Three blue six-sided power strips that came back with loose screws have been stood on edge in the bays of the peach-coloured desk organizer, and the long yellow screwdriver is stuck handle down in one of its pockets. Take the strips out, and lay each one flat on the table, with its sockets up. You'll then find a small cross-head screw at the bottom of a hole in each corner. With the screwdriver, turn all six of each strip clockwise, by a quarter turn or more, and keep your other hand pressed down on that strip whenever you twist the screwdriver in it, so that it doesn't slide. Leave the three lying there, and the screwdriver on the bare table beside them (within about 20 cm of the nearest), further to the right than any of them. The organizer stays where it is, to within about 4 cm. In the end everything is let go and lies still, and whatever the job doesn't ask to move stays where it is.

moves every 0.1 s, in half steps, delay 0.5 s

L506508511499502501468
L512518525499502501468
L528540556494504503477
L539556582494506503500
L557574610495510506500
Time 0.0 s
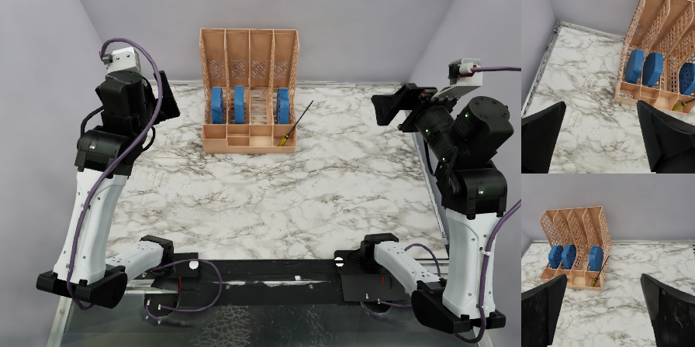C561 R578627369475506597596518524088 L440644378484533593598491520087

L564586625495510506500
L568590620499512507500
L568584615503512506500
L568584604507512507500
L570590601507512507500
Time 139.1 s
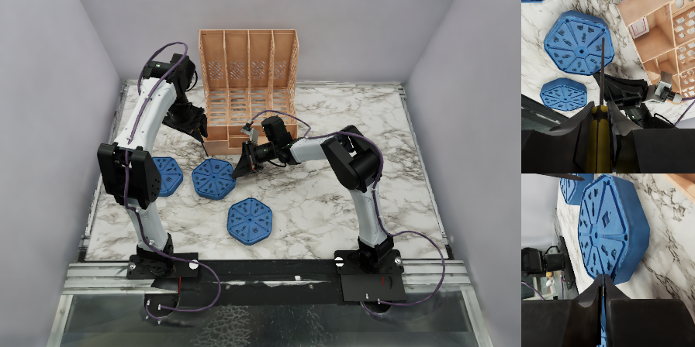C561 R484736378408537490531587539000 L460695388502600509548491587017

R499496504 L500492500
R501506501
R503508500
R503508500
R503508500
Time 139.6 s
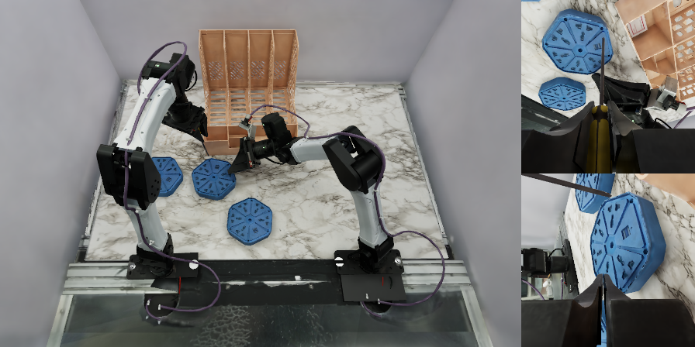C561 R481730380405531492524585546000 L461694388503599510547489587017

R503508500
R503508500
R503508500
R503508500
R503508500
R503506500
R501518501 L500506500
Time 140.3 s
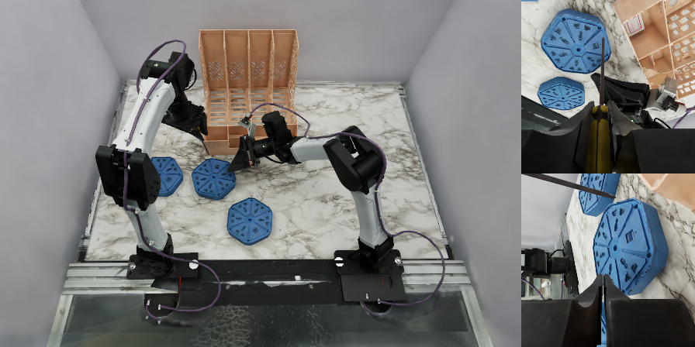C561 R481729381405530492523585548000 L461693389503599512547488587017

R502530504 L501510501496502502490
R502540504 L502518504493502502490
R503550506 L505528507492502503490
R502552504 L506538508489502503490
R500548503 L506546508486502503490
R499540504 L506542508486502503490
R499536504 L506536508487502502490
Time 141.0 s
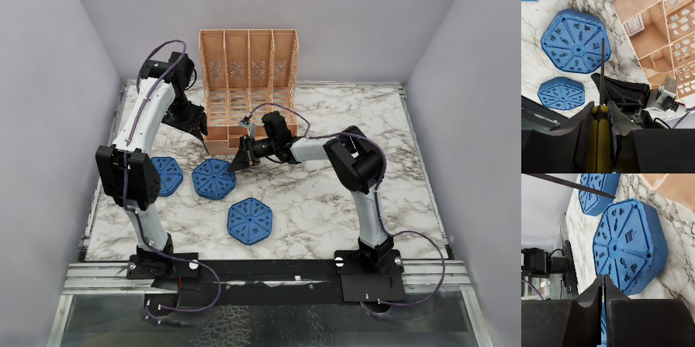C561 R481729381405530492523585548000 L461692389503599512548488587017

R499530504 L506528505490502502490
R499524504 L504520504493502502490
R500520503 L503516500
R502522504 L503516500
R500522503 L503516500493500502490
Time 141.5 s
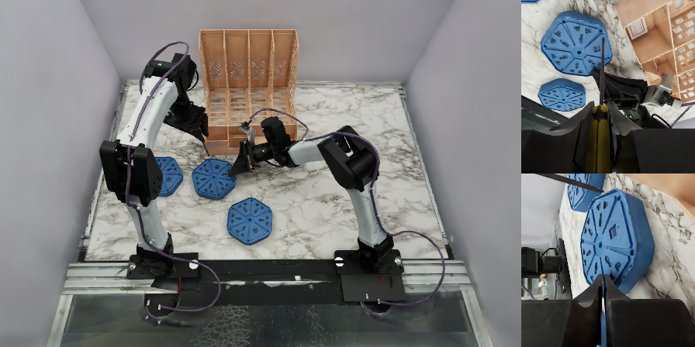C561 R481736380406532491524585547000 L461696390503600508548492587017

R500522503 L504516498493500502490
R501520501 L504516498
R503520503 L503510497
R504520501494504495500 L501504499
R504520501495504493500 L501502499
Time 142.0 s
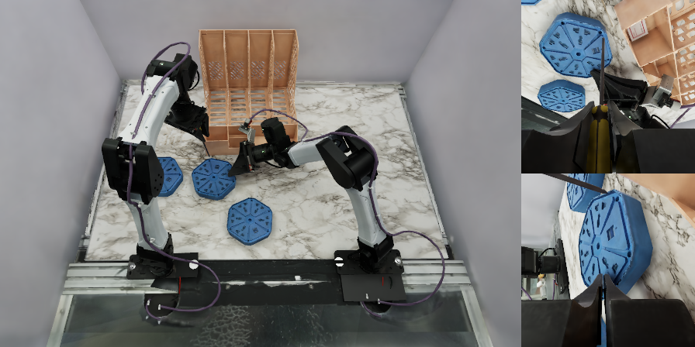C561 R481737381405531491523585548000 L461697391502600507548493587017

R503520500494504492500
R504518501495504493500
R504518501495504493500
R504518501495504493500
R504518498495504493500
